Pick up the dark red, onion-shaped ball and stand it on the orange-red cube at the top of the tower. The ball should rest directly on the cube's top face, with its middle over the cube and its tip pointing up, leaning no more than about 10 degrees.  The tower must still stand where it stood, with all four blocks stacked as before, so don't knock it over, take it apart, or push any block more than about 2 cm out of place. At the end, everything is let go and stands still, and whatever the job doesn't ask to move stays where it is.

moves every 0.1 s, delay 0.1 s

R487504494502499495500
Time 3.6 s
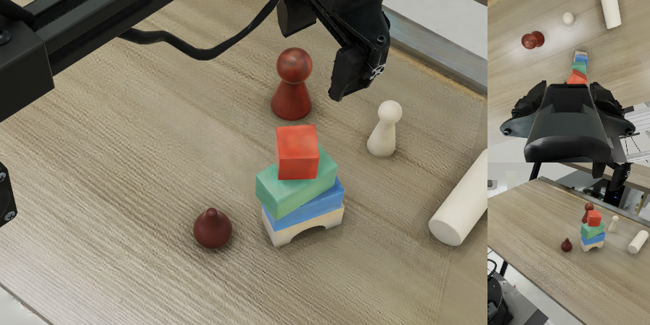C557 R514599336496600503446495584050

R473510488504499492500
R467508486504499492500
R469507488506499490500
R469515488505498490500
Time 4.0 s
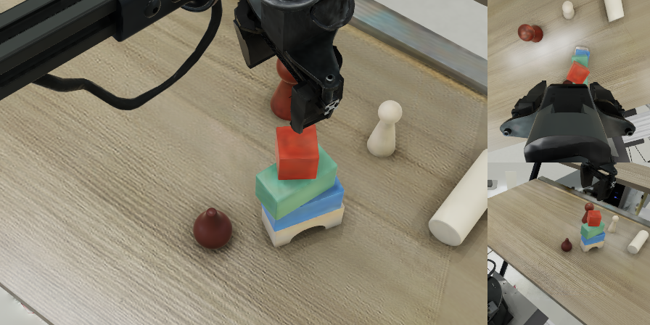C557 R506604332507599509446496584050

R468519487505497490500
R479510492504498494500
R485515495504498494500
R490527496504499491500
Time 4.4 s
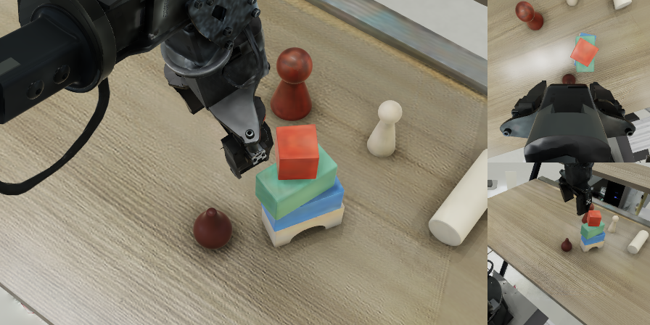C557 R499611329518597515444498583050

R487531494503499492500
R489522497503499495500
R492518497
R496516499
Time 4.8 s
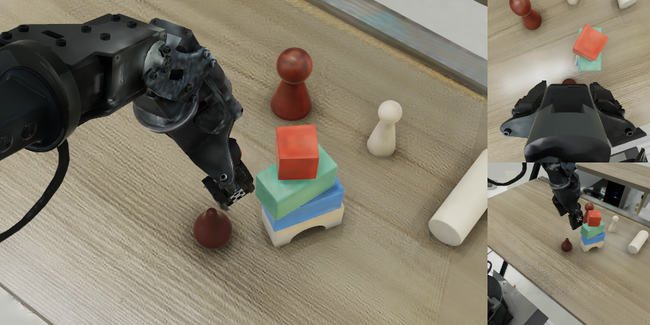C557 R496621328526595519443499582050

R497516497
R497515497
R497514497
R497514497
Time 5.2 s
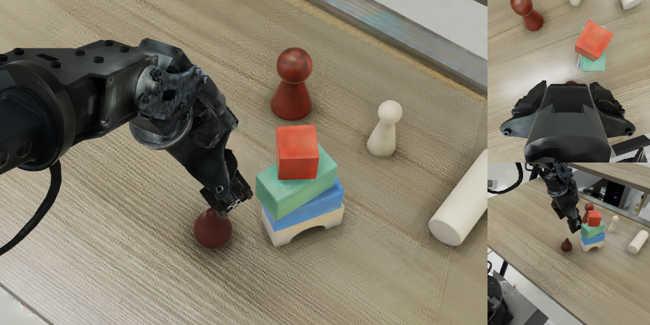C557 R496623328529593523443498582050

R497515497497500502500
R497516496497500502500
R497516496497501502500
R497514497497501503500
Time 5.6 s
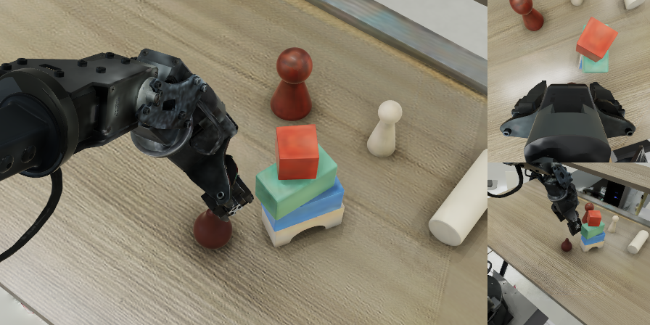C557 R496626328529593523443498582050

R497511496497501503500
R497509497497501502500
R497508497497501502500
R497508497497500502500
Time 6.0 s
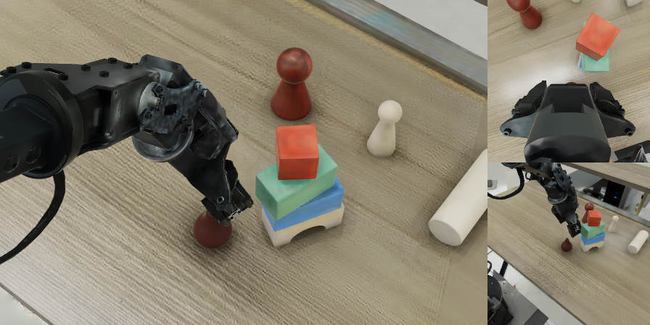C557 R496626328529593522443498582050

R497508496497500502500
R497506498
R498504498
hold
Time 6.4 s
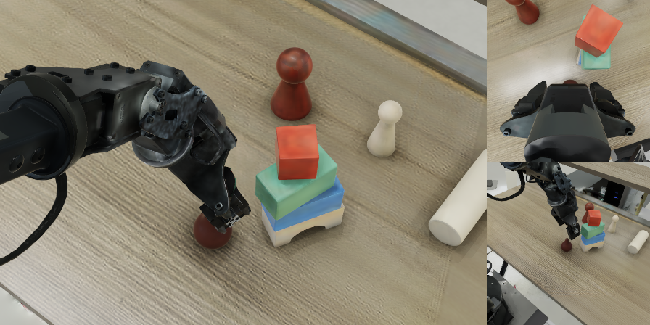C557 R495628327527594520443499582050

hold
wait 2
R501510498
R501520495
R499517494
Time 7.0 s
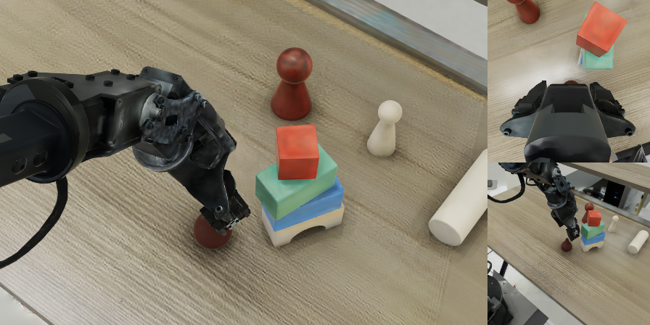C557 R495632328528594522442498581050

R500515496
R501515499
R500516497
R500512497
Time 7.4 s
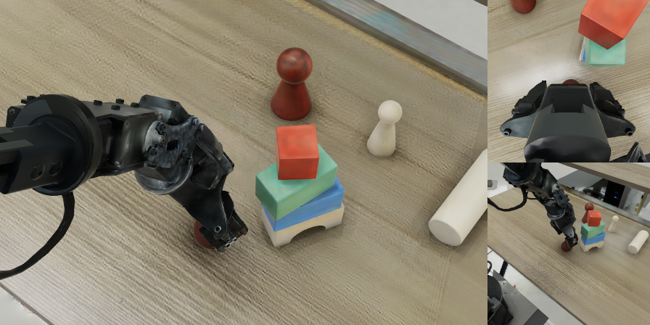C557 R495637327527594521442499581050

R500510497
R501509498
R501508499
R501508498
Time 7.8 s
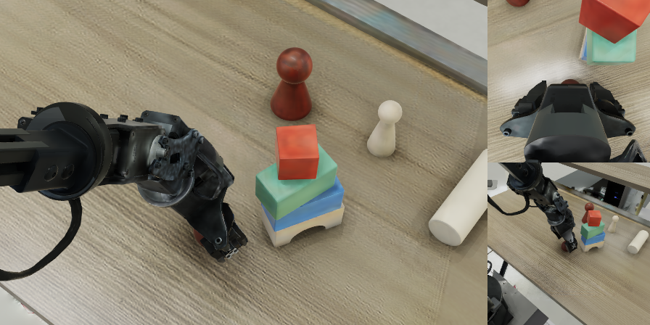C557 R495641327527594521442499581050

R501509498
R500508499
R500505498500501500460
R500502498500500500460
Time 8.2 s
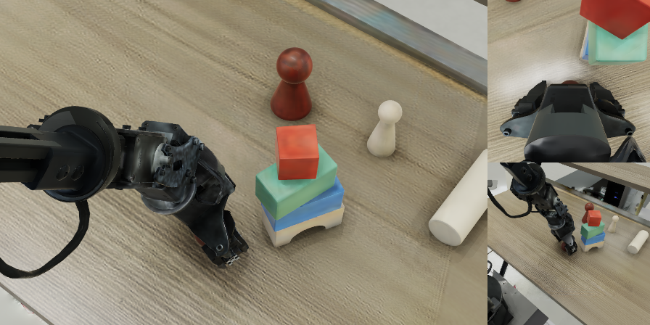C557 R495644327527594521442499582037

R501500499500500500463
R501500499500501500469
R502500499500501500469
R501500499499500500469
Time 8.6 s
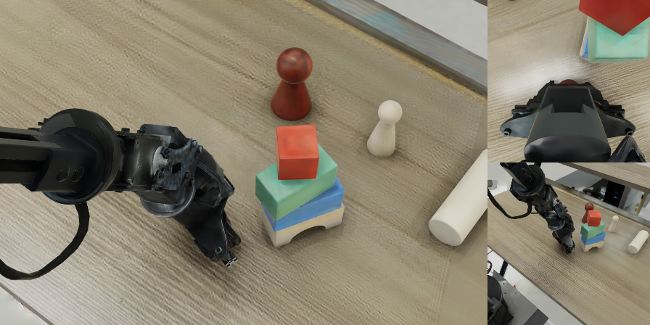C557 R495644327527594521442499582031

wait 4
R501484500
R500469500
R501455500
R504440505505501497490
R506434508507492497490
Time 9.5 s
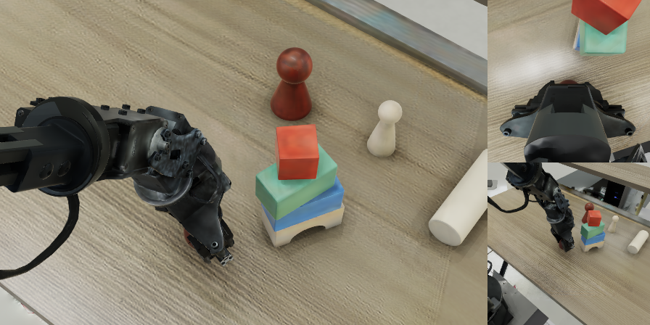C557 R494633324524596513442503582013

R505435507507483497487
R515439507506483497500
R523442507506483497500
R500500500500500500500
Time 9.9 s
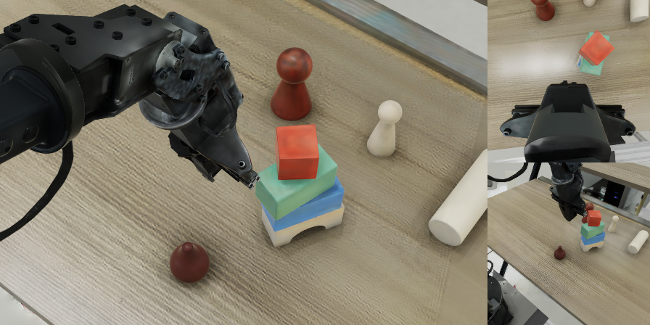C557 R498612328519596522421501562000

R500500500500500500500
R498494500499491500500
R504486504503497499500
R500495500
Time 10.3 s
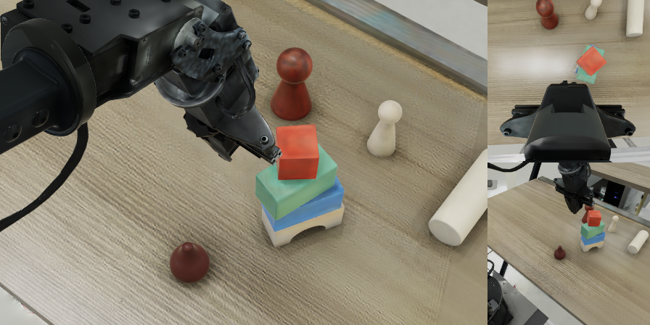C557 R499612328519596522421502562000

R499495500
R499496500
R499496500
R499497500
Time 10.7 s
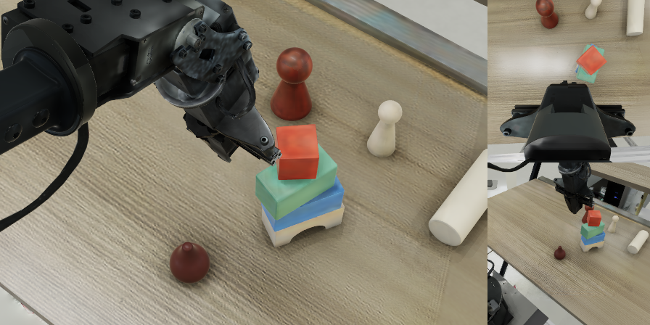C557 R498612328519596522421501562000

hold
hold
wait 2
R495506495497494501540
R488515489494488503540
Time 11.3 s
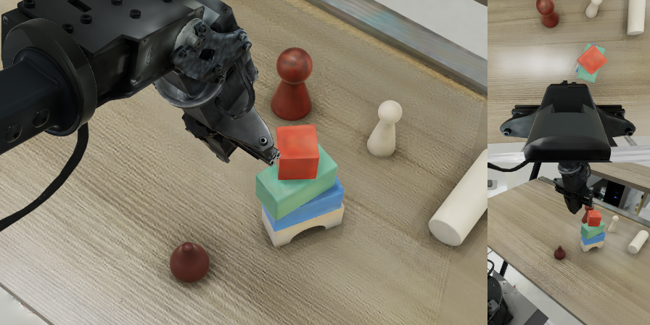C557 R498612328518596522419502558010

R485521486492486505540
R485525484492486505520
R491515490495492503507
R493516493495494503500
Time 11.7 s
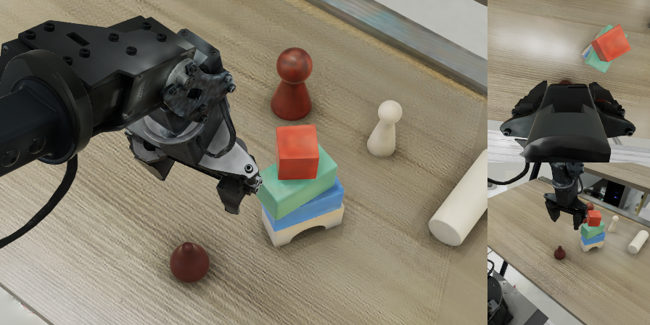C557 R493620322510599514410503543049

R494518493495492503500
R493520492495491503500
R496515495496495502500
R497515497495496503500
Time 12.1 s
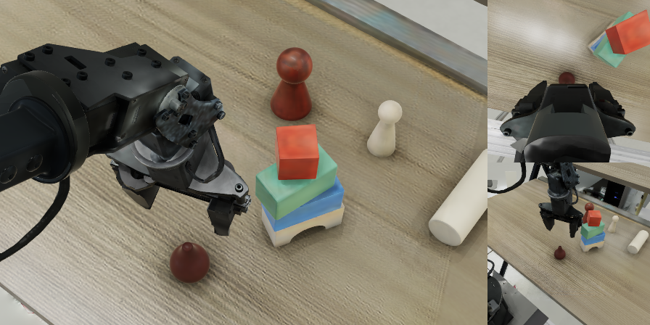C557 R490624320507599511406503533049

R499515499496495502500
R499516498496495502500
R498515498496496502500
R498513498496496502500
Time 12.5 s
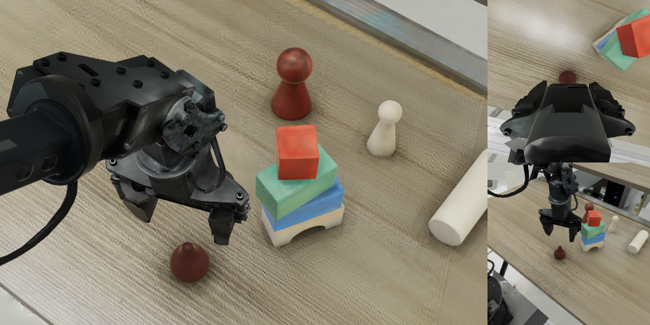C557 R490627320505600508404502528049

R498513498496496502500
R498514498496496502500
R498512498496497502500
R498508498497498502500
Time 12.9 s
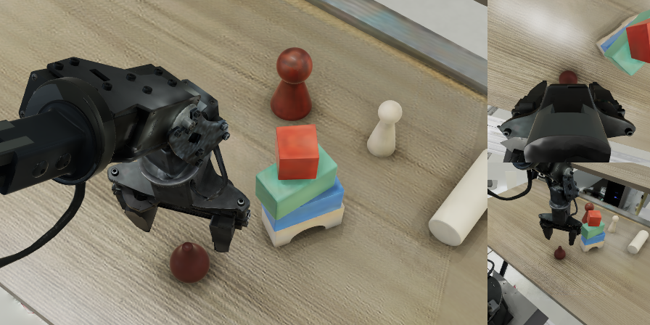C557 R490630320503600506403501525049

R499506498
R499506499
R499506499
R499506498
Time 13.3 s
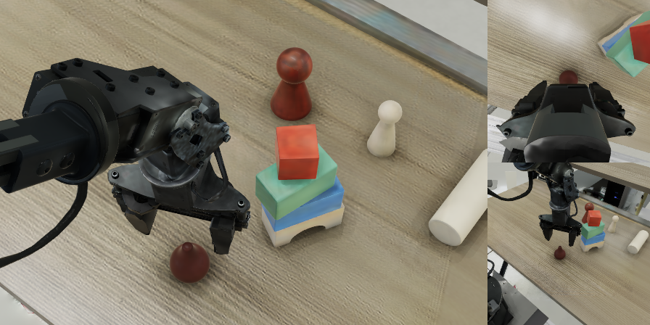C557 R490631319502600505403501524049

R500504499
R500502499
R500501500
hold
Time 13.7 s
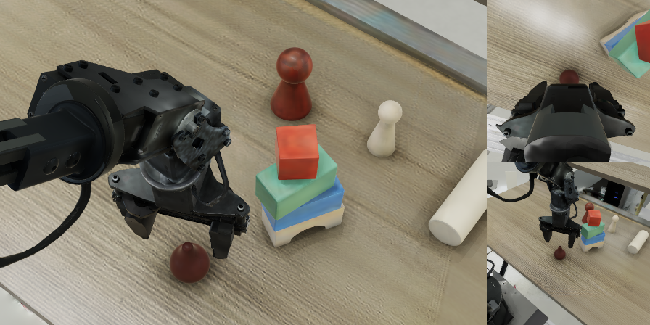C557 R490631319501600504403500524049

hold
hold
R501510498
R502517497
R500520495
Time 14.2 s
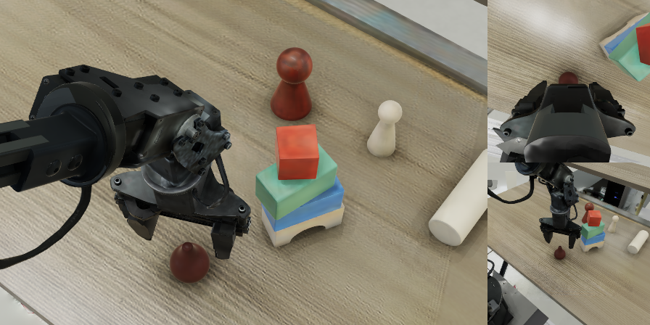C557 R490635319502600505403501523049

R501514496
R501511497
R500510499
R499509499
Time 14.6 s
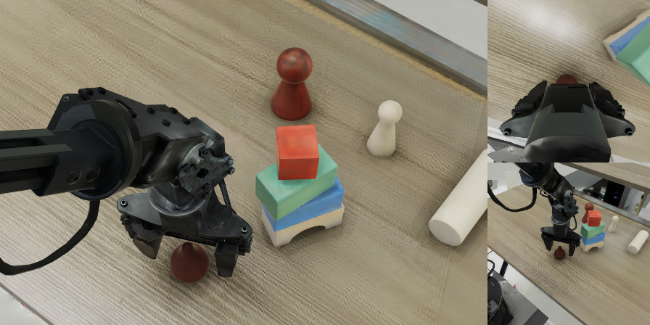C557 R490640319502600504403501523049

R500508499
R500508499
R500508499
R499508499
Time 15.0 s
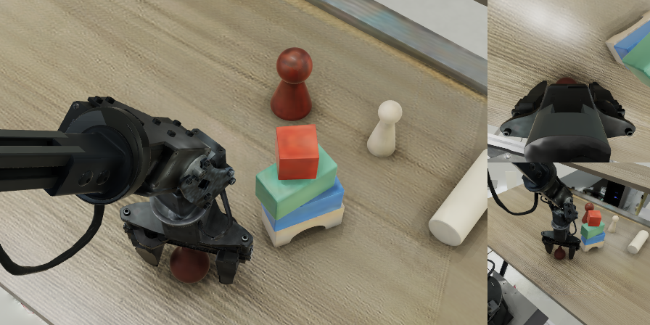C557 R490643319502600504403501523049

R500505499500501500460
R500502499500501501460
R500500500500501500464
R500500500500500500469
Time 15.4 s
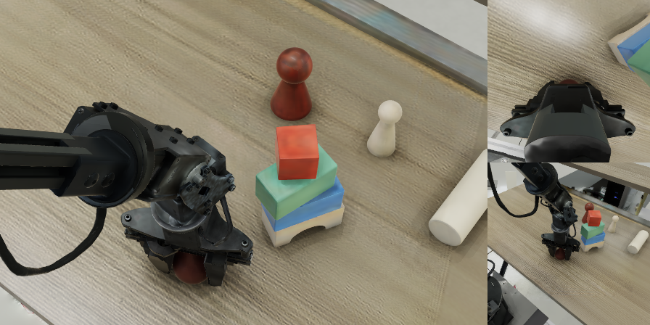C557 R490644318502600504403501522031

R500500500500500500469
R500500500500501500469
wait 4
R500484500
R500468500
R503453502
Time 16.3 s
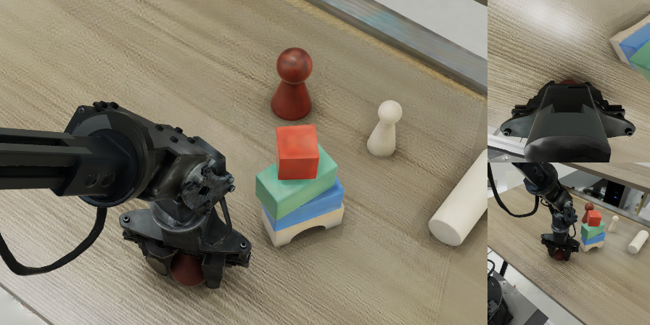C557 R488642316497600498403498523031

R508440508505500496490
R513436511505500496490
R516437511505500496490
R524444516505500496490
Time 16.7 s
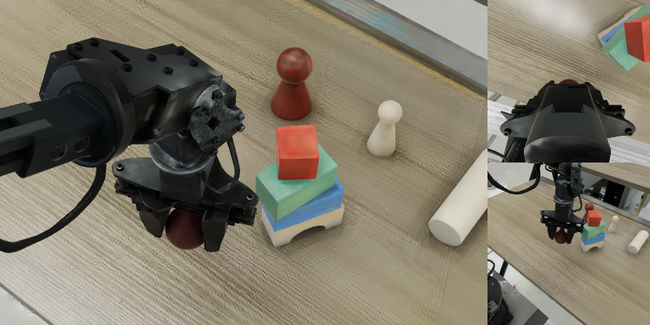C557 R492622319497600499403497523031

R530449518504500496490
R531468517503500497490
R526487513
R520500510
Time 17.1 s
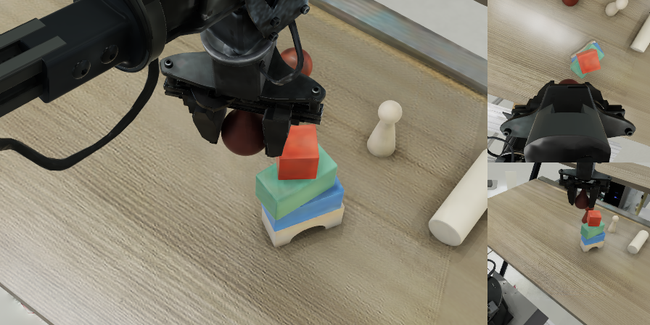C557 R503607326503600505403502523031

R516501509
R512500506
R507503503
R504506502
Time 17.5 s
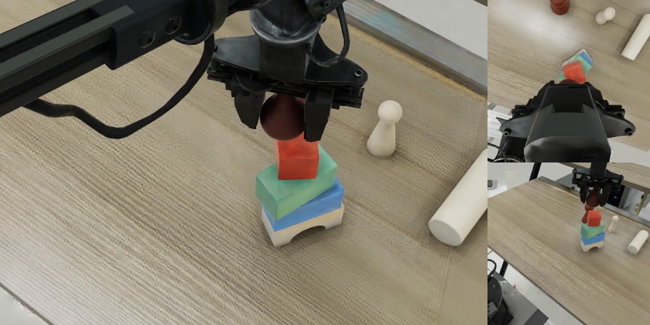C557 R508608329503600504403502523031

R504507502
R503506501
R504506501
R503506502
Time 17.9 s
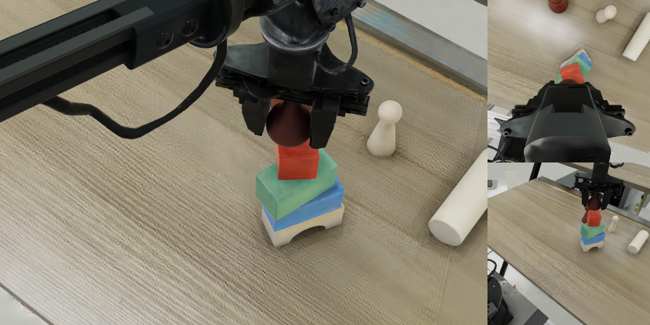C557 R509610329502600503403501523031

R503506502
R502503501
hold
hold
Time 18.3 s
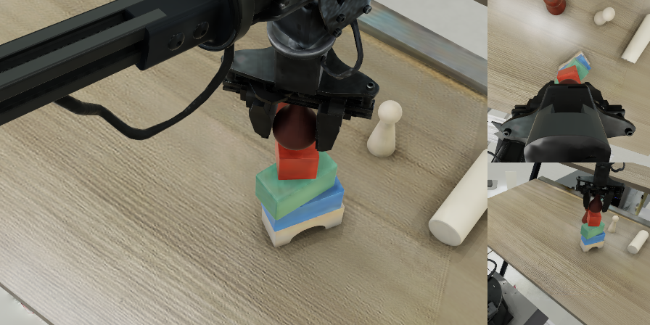C557 R510612329502600503403501523031

hold
hold
hold
R500502500
R500505500
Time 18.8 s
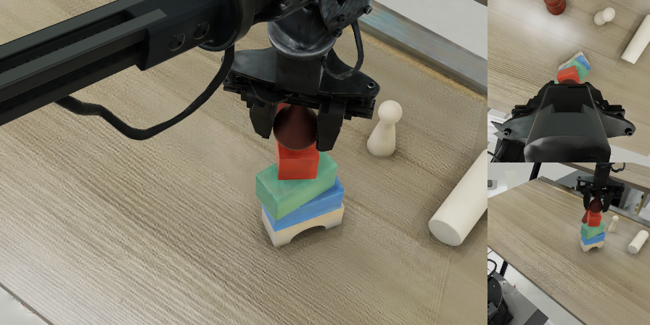C557 R510612330502600504403501523031

R501505499
R500507499
R499509499
R499507499
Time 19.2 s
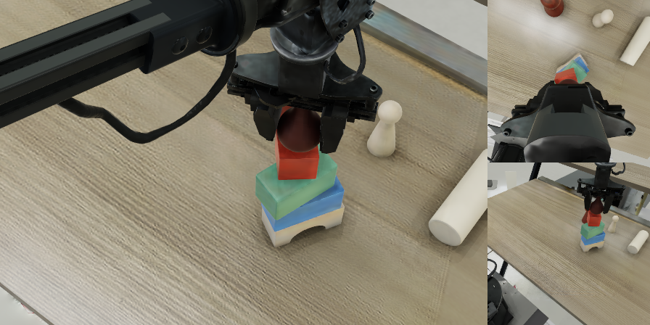C557 R510614330503600504403502523031

R499503499
hold
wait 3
R499501500500500500520
R499500500500500500520
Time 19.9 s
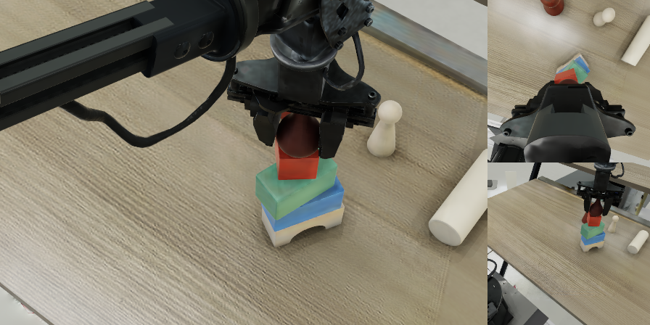C557 R510614330503600504403502523032

R500500500500500500517
hold
hold
hold
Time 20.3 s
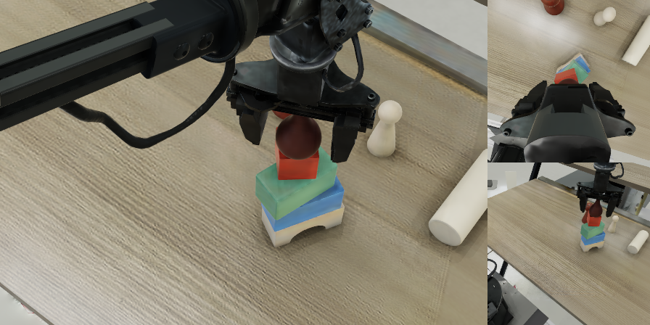C557 R510614330502600504403502523049

hold
R500488500
R500475500
R500460500
R500448501
R500464501502500498500
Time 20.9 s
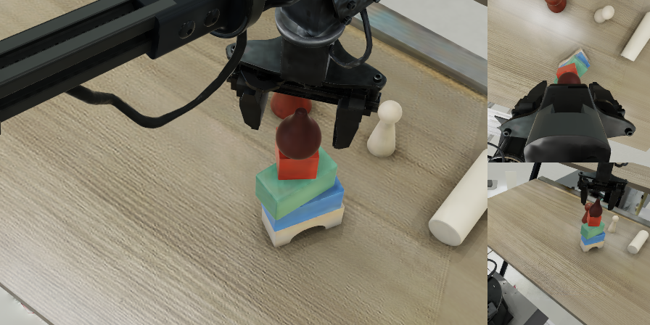C557 R510605329498600500403498523049

R499481501503500497500
R498489499502500498500
R498490499
R498490499
R498490499502500498500
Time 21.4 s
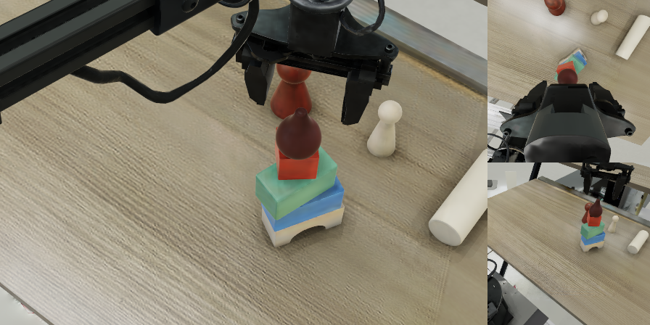C557 R511603330499600501403499523049

R499492499
R499495500
R500497500
R500498500
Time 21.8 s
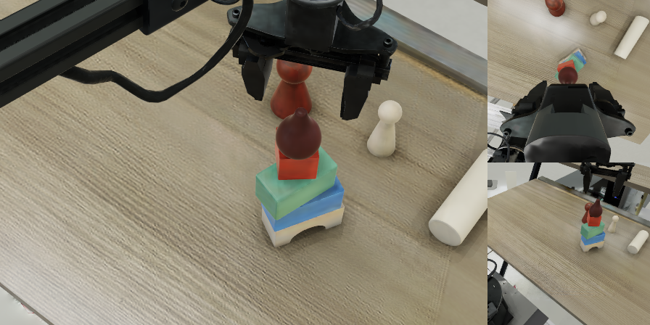C557 R511601329500600502403500523049

hold
hold
hold
hold
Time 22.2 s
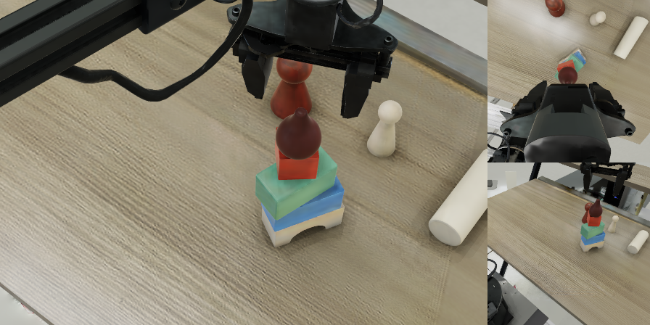C557 R511601329501600502403500523049

hold
hold
hold
hold
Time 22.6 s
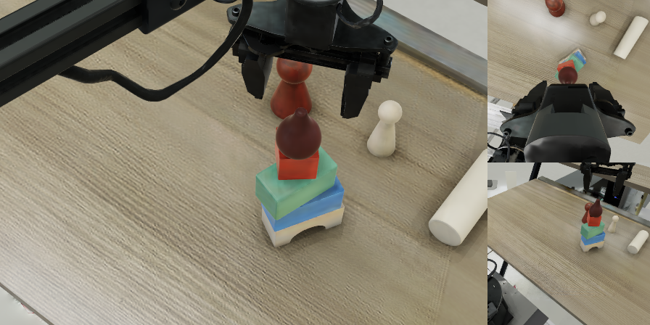C557 R511601329500600502403500523049

hold
hold
hold
hold
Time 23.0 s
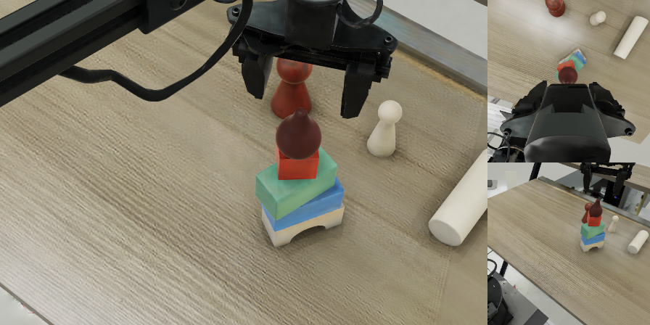C557 R511601329500600502403500523049

done
